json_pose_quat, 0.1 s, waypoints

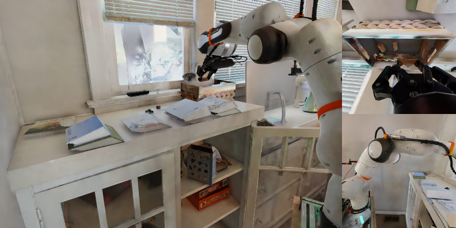R 648 -554 151, 46 -30 -83, 45 89 -7, 63. Camera 127 547 277, 55 -79 -27, -82 -57 -3
{"arm": {"position": [0.648, -0.554, 0.151], "rotation": [0.270, 0.212, 0.934, -0.101], "gripper": 0.063}}

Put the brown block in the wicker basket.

{"arm": {"position": [0.685, -0.565, 0.068], "rotation": [0.267, 0.193, 0.940, -0.088], "gripper": 0.023}}
